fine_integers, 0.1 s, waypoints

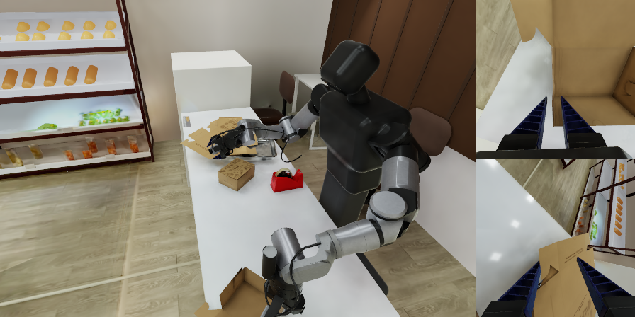R 513 -447 101, 61 -45 -65, 36 -57 73, 70. L 429 413 52, 0 0 -100, 64 -77 0, 29. Camera 658 762 879, -20 -80 -56, -97 24 1
51285,-44654,10138,22210,7966,6067,7017,42933,41267,5157,-29524,-10734,-48,2949

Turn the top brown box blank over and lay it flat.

50218,-42940,14883,19623,7169,6102,0,43001,41287,5141,-29551,-10693,-38,2983
